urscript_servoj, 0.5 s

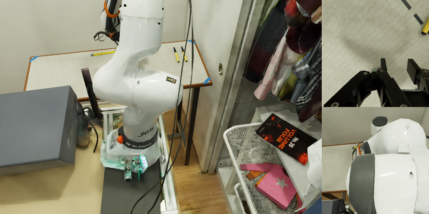R joints 78 29 17 -125 -17 152 55, 554 61 29, -1 0 -100, 60 80 -1, 38. Camera -564 -47 932, 65 -2 -76, -3 -100 0
servoj([1.3587, 0.5034, 0.2926, -2.1817, -0.3016, 2.6481, 0.9627])
rq_move(146)

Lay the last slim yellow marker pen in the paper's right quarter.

servoj([1.5169, 0.4705, 0.2652, -2.2242, -0.2837, 2.6681, 1.2887])
rq_move(147)
